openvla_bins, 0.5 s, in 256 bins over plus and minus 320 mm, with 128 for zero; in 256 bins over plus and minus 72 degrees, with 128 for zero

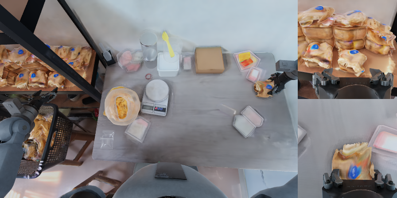R 676 -58 859, 9 34 94, 22 -92 31, 69. L -546 -54 819, -6 -58 81, 99 -16 -5, 91. Camera 873, -10 -33 -94

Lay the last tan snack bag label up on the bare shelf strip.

120 117 95 128 128 127 68 134 140 109 140 132 147 226
